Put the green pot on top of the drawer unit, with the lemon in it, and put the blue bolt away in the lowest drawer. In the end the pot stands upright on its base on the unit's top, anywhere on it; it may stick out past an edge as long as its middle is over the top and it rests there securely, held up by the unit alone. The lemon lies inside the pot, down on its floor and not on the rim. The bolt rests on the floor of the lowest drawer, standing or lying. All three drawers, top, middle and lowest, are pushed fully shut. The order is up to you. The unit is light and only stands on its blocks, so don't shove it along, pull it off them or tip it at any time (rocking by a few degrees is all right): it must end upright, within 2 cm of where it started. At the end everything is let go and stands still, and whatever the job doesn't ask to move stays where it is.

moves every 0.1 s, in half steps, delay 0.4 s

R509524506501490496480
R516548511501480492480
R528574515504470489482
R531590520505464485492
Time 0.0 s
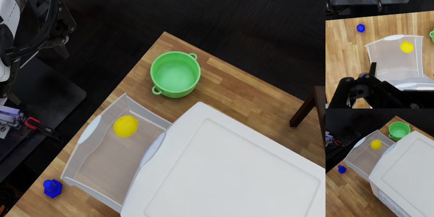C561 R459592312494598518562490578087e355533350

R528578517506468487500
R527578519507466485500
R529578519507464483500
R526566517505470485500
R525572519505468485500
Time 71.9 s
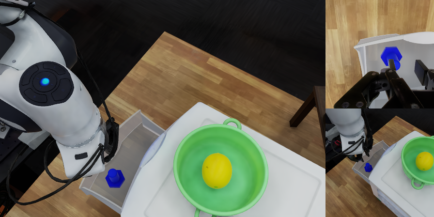C561 R466677312507600503552493585037e379535339

R436510518505480485500
R458536507503486482500
R480558499499492480500
R502578490500496478500
R513594486501498480500
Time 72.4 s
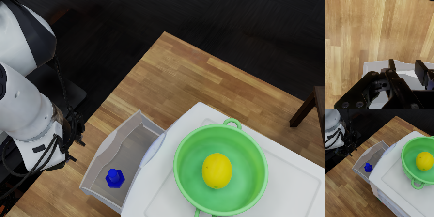C561 R449677317513599509540486591037e368534355

R538580470500498486500
R561564454500500490500
R587542442496500489500
R600530436494502487500
R603526432493504483500
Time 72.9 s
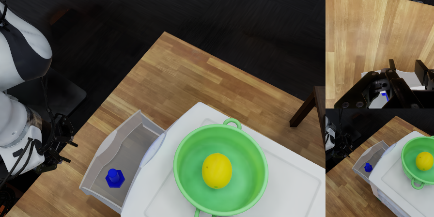C561 R445685319527596511535480592037e370534350

R599524430493504483500
R587526432492504485500
R589526430493504483500
R591526428491506482500
R585526431491506484500
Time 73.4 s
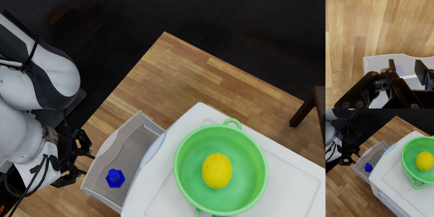C561 R458688311536593509533479592037e384537337

R582526433490504486500
R573526439491504490500
R564528448491502492500
R545528461495502495500
R536528466
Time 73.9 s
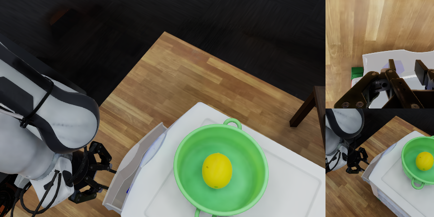C561 R472688302549587504533477591037e391541328

R530528469496500499500
R525528472
R519528475
R516530476
R516530476
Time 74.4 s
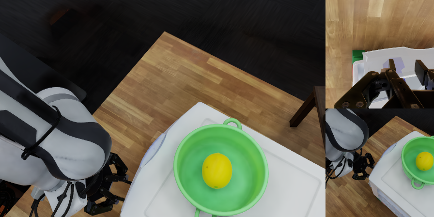C561 R482688296555584501533478592037e396544324

R518530477
R519530475497500504500
R516530476
R512530480
R505530483497500506500
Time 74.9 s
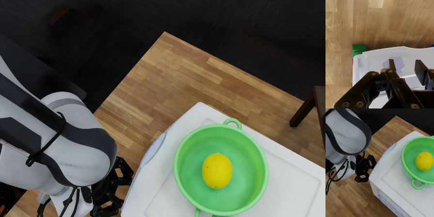C561 R486688294556583500533477592037e398545323

R502530486497498506500
R500528488497498506500
R500526488497500506500
R500522486
R500514488
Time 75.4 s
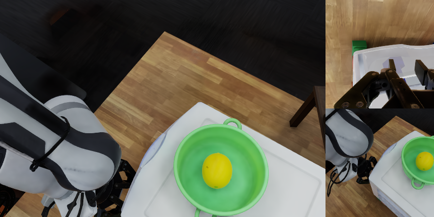C561 R488688292557582500534477591037e399547322

R499504492
R499498496
R500494498
R500494498
R500494498
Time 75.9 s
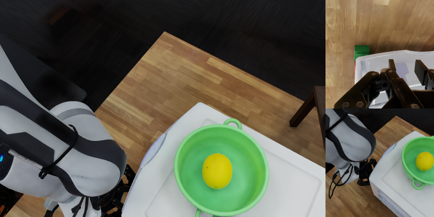C561 R488692291555584499534479592037e402549320

R500494498
R500494498
R500494498
R500494498
R500494500
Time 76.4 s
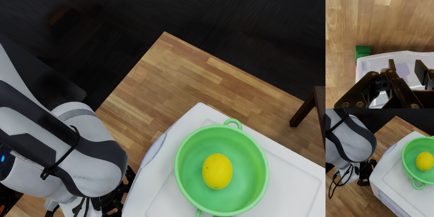C561 R488692291554584499534479592037e402549320

R500494500
R482490509500500500540
R462488518500500500540
R438472530500498500540
R413458544500498500538
R403436555502498500529
R400414560502498498520
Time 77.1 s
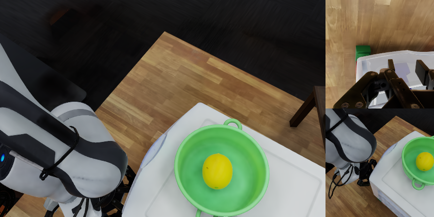C561 R488692291555584498534479592045e402548321

R422430554504498499511
R440454543
R456482533506498501500
R465502525508498501500
R472512522508498503500
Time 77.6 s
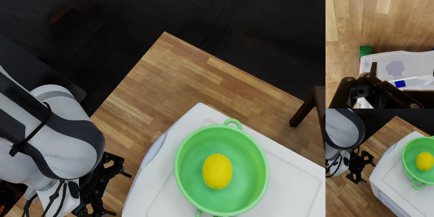C561 R479683294554584496535481592086e393542327

R476514520508498503500
R481510515506498501500
R488502510
R495496505
R500494500
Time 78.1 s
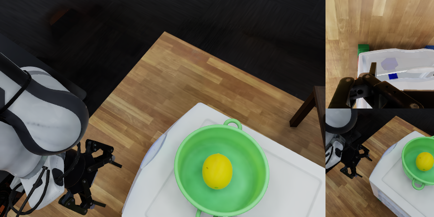C561 R474678297555583497534481592087e386538334

R502494500
R504498499
R502500498
hold
hold
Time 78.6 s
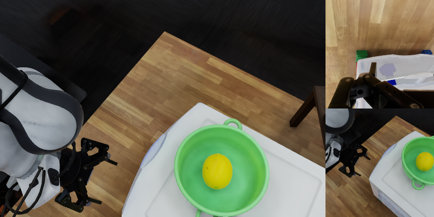C561 R472679299555584499534479592087e385537334

hold
hold
hold
hold
hold
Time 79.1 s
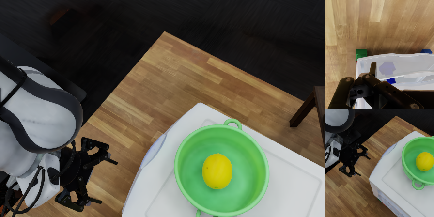C561 R472679299555584499534479592087e385537335

hold
hold
hold
hold
hold
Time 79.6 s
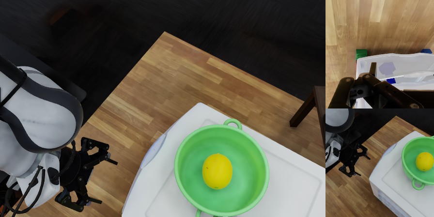C561 R472679299555584499534479592087e385537335

done
